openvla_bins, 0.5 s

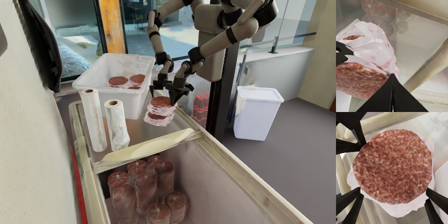R -30 -67 1008, -2 97 -23, -100 -3 -1, 90. L 24 -38 939, -26 91 32, 70 41 -59, 0. Base. Camera 538, 0 -86 -51

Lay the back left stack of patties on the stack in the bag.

120 138 132 127 134 128 251 114 135 136 129 133 133 0 128 128 128
